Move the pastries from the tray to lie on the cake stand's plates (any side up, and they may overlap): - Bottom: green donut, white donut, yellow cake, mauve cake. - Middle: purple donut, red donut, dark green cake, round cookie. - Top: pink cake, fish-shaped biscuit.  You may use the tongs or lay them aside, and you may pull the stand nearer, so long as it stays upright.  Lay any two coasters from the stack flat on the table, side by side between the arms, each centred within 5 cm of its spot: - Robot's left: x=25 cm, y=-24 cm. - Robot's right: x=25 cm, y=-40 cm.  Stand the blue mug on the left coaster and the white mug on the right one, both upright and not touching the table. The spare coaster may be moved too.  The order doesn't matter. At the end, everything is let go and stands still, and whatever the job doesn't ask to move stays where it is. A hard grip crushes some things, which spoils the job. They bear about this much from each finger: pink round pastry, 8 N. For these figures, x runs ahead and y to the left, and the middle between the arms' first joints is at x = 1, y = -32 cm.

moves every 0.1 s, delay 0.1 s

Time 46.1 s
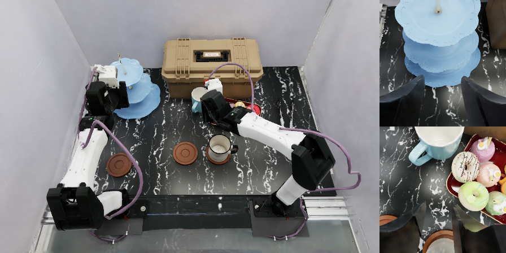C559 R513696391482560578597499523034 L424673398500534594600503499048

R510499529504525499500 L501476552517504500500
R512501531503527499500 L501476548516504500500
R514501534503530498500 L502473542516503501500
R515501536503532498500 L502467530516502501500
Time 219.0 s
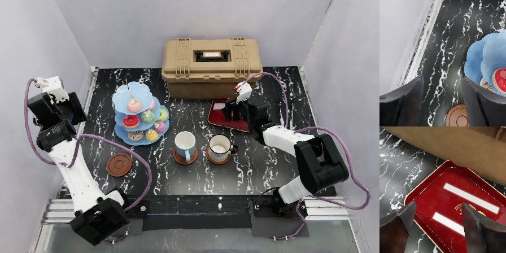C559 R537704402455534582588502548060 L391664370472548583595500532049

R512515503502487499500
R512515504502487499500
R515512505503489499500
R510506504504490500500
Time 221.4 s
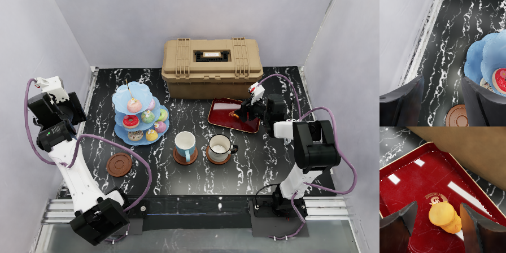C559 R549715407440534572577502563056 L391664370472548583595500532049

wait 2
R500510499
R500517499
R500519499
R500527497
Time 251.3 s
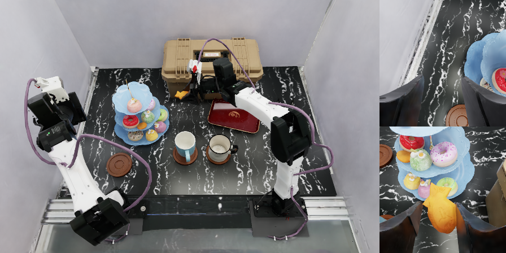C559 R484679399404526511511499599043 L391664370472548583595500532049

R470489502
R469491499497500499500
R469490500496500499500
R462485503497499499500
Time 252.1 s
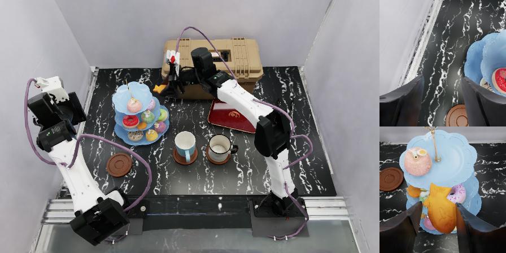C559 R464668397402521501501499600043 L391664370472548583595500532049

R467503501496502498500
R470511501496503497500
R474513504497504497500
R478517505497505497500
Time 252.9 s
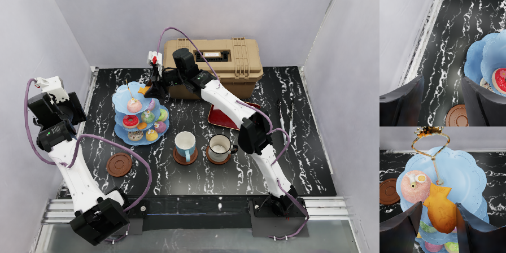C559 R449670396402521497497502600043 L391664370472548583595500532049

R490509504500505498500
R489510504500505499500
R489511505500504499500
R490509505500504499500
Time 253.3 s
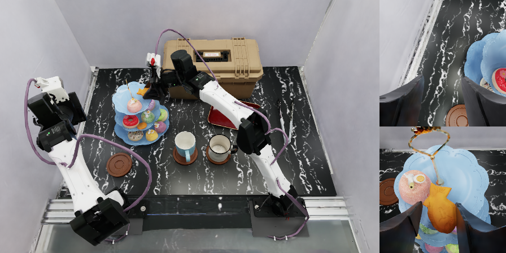C559 R448672396403522497498502600043 L391664370472548583595500532049

R492507506501504499500
R493504506501504500500
R494500505502504500500
R494498505502504501500
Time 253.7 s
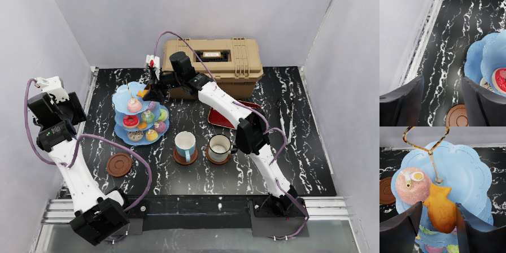C559 R447675396403523497498504600043 L391664370472548583595500532049

R494498505502504501500
R494498504502504501500
R495499503501503500500
R498500503
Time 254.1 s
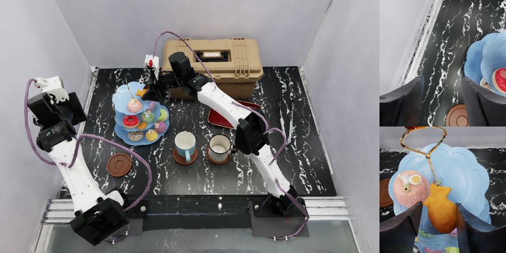C559 R446674397403523500500502600043 L391664370472548583595500532049

R500500502
R502502501
R502502501
R502502500
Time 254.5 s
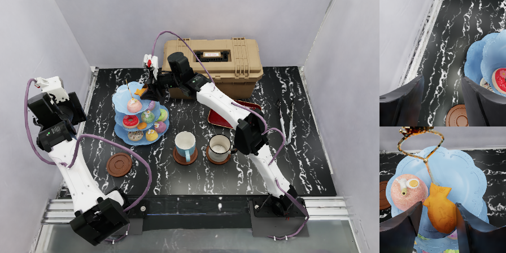C559 R445674397403523502502501600043 L391664370472548583595500532049

R501502500
R501502500
R501502500
R501502500
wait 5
R500498499
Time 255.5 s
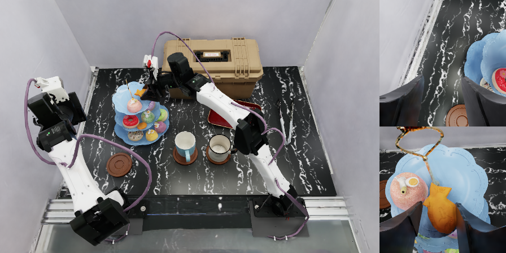C559 R446675397403523501502502600043 L391664370472548583595500532049

R500498499
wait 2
R500498500500500501515
R500498499500499501515
R500499500500500501512
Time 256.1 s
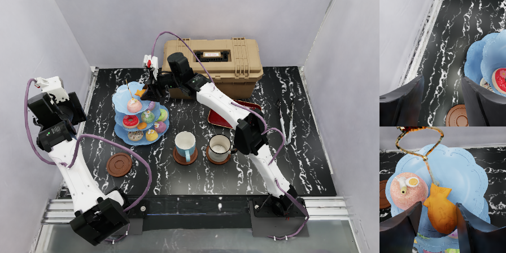C559 R446675397403523501502502600050 L391664370472548583595500532049

R500499499
hold
hold
hold
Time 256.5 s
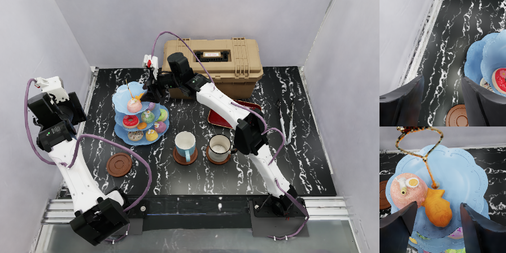C559 R445675397403523501502503600057 L391664370472548583595500532049

R503490499501499501500
R506481498
R513475498
R519470498501500500500
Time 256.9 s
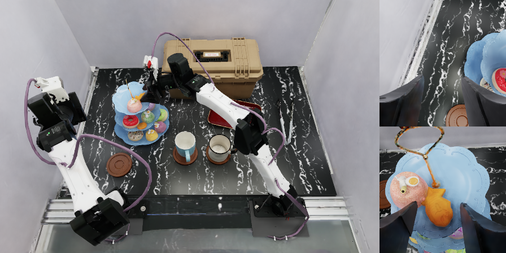C559 R445675397403523500501503600057 L391664370472548583595500532049

R530466498
R540460497
R548459490503505501500
R550463483504507501500
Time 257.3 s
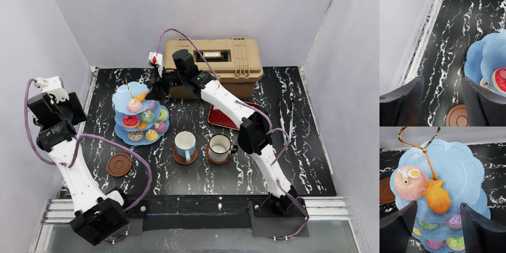C559 R450673398403524501502506600057 L391664370472548583595500532049

R543470482504508501500
R538475486506510502508
R538485490506513501508
R543497491504516499506
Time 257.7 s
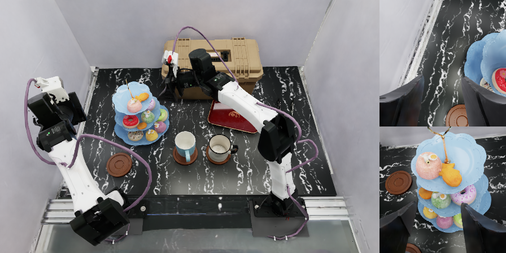C559 R466666390403525506508506600061 L391664370472548583595500532049

R533494497504514500500
R532490499505514501500
R530489499506513502500
R532496497504513501500
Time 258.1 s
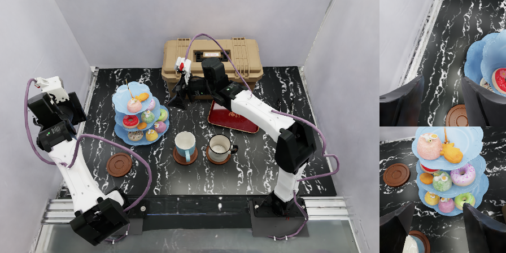C559 R476668386405527516518505598064 L391664370472548583595500532049

R530494498504512501500
R524490501504511501500
R516490503504508501500
R514493504503508500506
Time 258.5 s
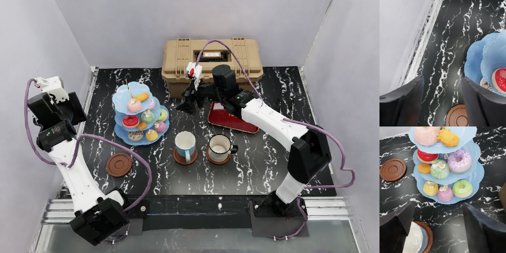C559 R484668383407527524526504597064 L391664370472548583595500532049

R514495503502507500506
R515497502502507500505
R515494502502507500500
R514492502503507501500
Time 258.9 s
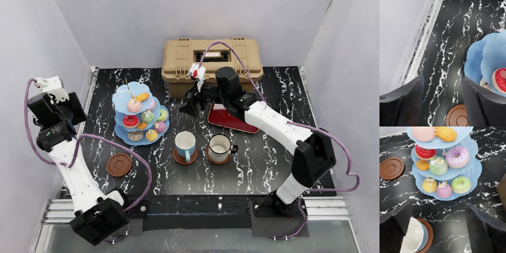C559 R487669382408527527529504596070 L391664370472548583595500532049

R514492502503507501500
R513494502502506500500
R510493504502506500500
R508493505502505500500
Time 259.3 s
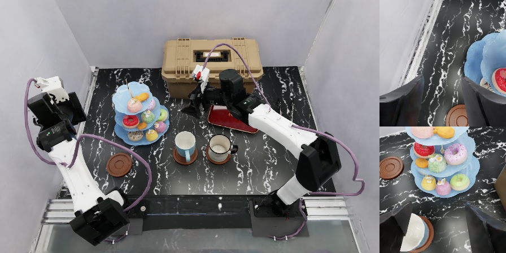C559 R489668381408527529531503595070 L391664370472548583595500532049

R506495505502504500500
R506496504501504500500
R506496504501504500500
R506496504502504500500
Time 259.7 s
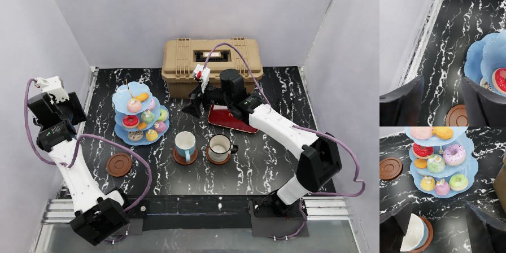C559 R489668381409527530532503595070 L391664370472548583595500532049

R505496504502503500500
R504497503
R501498502
hold
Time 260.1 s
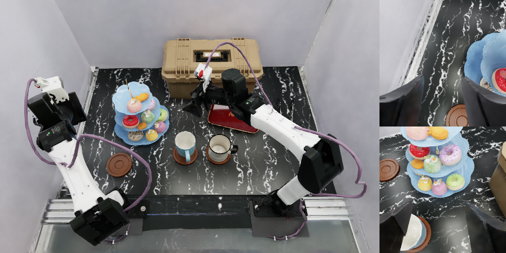C559 R491667382409526533535502594070 L391664370472548583595500532049

hold
hold
hold
hold
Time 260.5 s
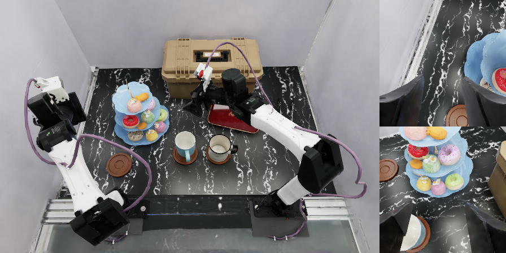C559 R491667383410526534535502593070 L391664370472548583595500532049

hold
hold
hold
hold
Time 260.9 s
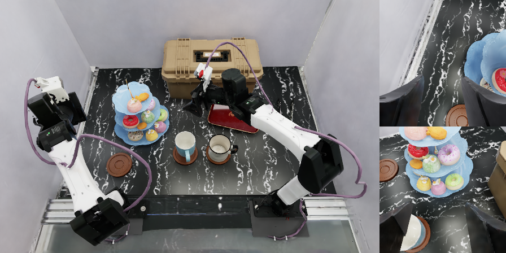C559 R491667383410526534535502593070 L391664370472548583595500532049

hold
hold
hold
hold
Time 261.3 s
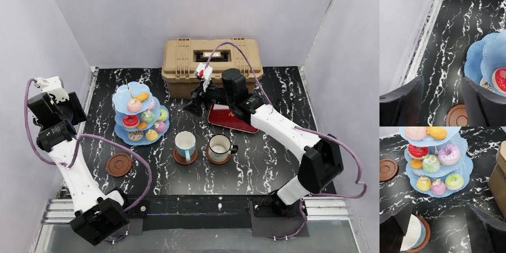C559 R491667383410526534535502593070 L391664370472548583595500532049

hold
hold
hold
hold
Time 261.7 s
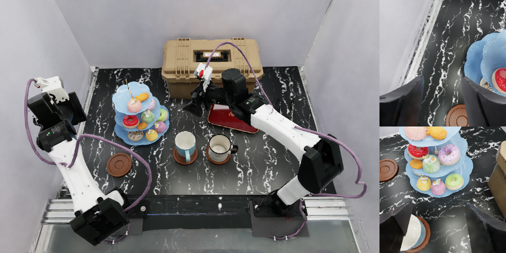C559 R491667383410526534535502593070 L391664370472548583595500532049

done
